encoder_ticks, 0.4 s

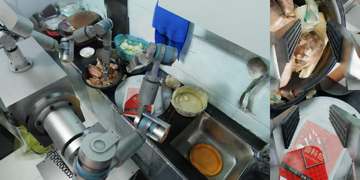R joints 155 -97 -99 -86 40 120 -31, 469 -12 269, 24 54 -81, 95 -32 7, 40. L joints -133 -90 138 -92 -49 122 -19, 399 185 99, -21 -6 -98, -70 -69 19, 33. Camera -21 -562 979, 43 47 -77, 74 -67 1
3809,944,918,1075,2504,3408,1692,40,536,1028,3614,996,1486,3436,1835,33

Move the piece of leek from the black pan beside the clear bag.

3809,944,918,1075,2504,3408,1692,42,542,1032,3610,999,1484,3430,1842,35
